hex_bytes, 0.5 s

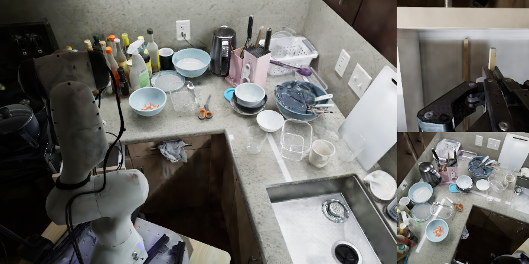R -470 1072 812, 2 99 -16, -99 -1 -17, 5. Camera 1015, 0 73 68, 100 0 0

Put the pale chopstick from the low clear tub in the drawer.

7DA8009407FD71780CFEB
